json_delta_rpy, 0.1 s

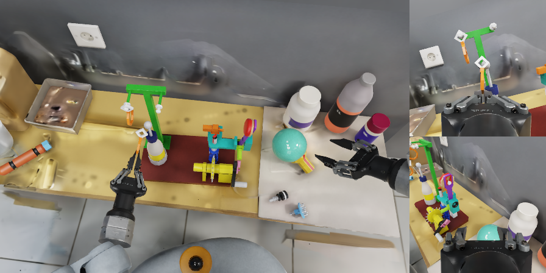R 354 -381 253, 70 41 -58, 50 -86 0, 60. L 480 93 193, 94 -33 -10, -34 -90 -25, 6. Camera 84 -4 991, 45 -10 -89, -23 -97 0

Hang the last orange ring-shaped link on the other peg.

{"right": {"grip": 0.60}, "left": {"position": {"x": -0.4, "y": -8.5, "z": 11.9}, "rotation": {"roll": -2.3, "pitch": -2.5, "yaw": 0.4}, "grip": 0.00}}
